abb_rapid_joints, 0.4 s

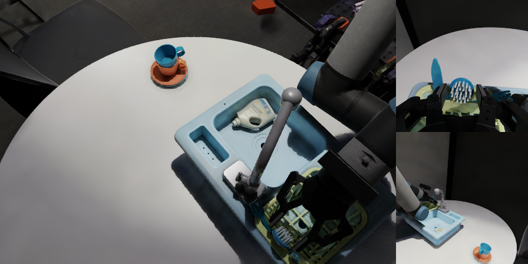R joints -173 -47 107 -206 -97 5, 726 191 131, 83 -3 -56, -4 -100 0, 44. Camera 925 178 753, -30 -34 -89, -75 67 0
MoveAbsJ [-173.0,-47.4,107.1,-205.6,-97.5,5.1], vmax, fine, tool0;
g_MoveTo 44.3;

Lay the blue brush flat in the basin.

MoveAbsJ [-173.3,-47.0,106.9,-205.8,-96.8,4.7], vmax, fine, tool0;
g_MoveTo 4.2;
